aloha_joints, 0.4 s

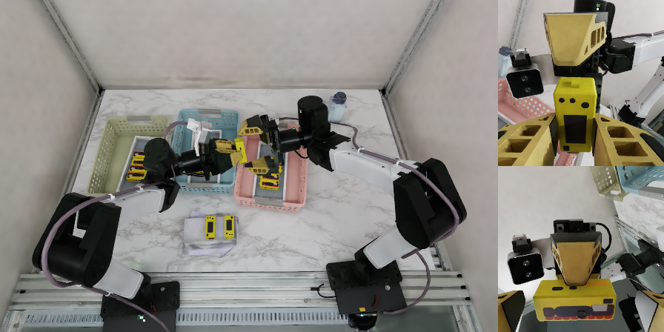R joints 25 91 55 16 -69 99, 287 -1 246, -7 99 -12, -45 -14 -88, 92. L joints -23 90 37 62 60 -34, 283 18 248, 11 -99 8, -89 -6 45, 25. Camera -118 41 856, 50 -7 -86, -11 -99 1
[-0.401, 1.576, 0.648, 1.079, 1.040, -0.595, 0.27, 0.442, 1.581, 0.963, 0.278, -1.210, 1.729, 0.99]

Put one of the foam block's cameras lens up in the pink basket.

[-0.400, 1.573, 0.655, 1.053, 1.042, -0.586, 0.15, 0.448, 1.571, 0.960, 0.288, -1.209, 1.735, 1.00]
